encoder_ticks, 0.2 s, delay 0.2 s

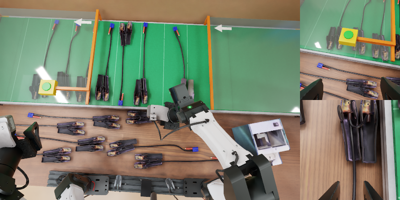R joints 24 97 57 -38 -26 -62, 267 -50 66, -1 48 -88, 100 -2 -2, 27. L joints 53 46 60 -61 30 30, 194 365 283, 75 16 -64, 19 -98 -1, 64. Camera 145 3 858, 25 -1 -97, 3 -100 2
2319,3149,2694,1618,1753,1341,27,2648,2569,2725,1351,2392,2389,64

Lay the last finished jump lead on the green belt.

2308,3145,2669,1652,1747,1337,26,2648,2569,2725,1351,2392,2389,65
